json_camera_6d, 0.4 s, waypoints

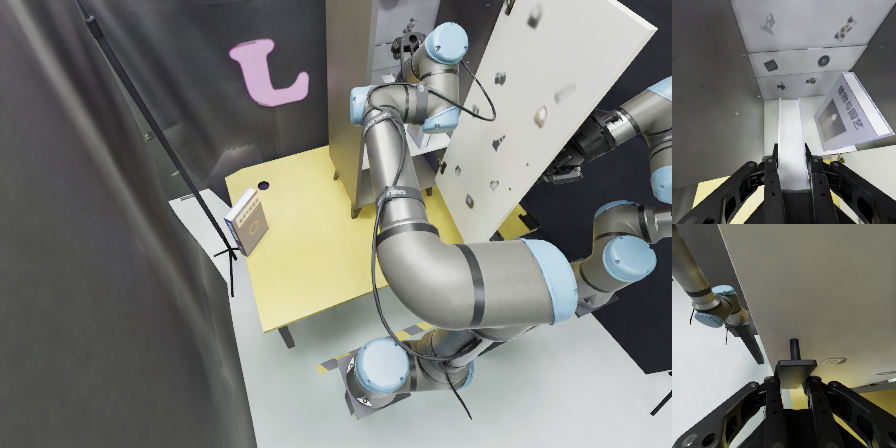R 520 -126 857, -69 49 53, -19 -83 53, 31. L 167 -362 920, -14 -8 99, 97 -20 13, 36. Camera 1173, 0 -54 -84
{"right": {"position": [0.520, -0.126, 0.857], "rotation": [-0.698, -0.265, -0.665, -0.189, -0.828, 0.528], "gripper": 0.031}, "left": {"position": [0.167, -0.362, 0.920], "rotation": [-0.191, -0.976, -0.105, 0.971, -0.203, 0.126], "gripper": 0.036}}

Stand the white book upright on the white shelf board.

{"right": {"position": [0.519, -0.126, 0.857], "rotation": [-0.699, -0.264, -0.665, -0.188, -0.829, 0.526], "gripper": 0.000}, "left": {"position": [0.217, -0.448, 1.006], "rotation": [-0.256, -0.959, -0.126, 0.944, -0.275, 0.180], "gripper": 0.000}}
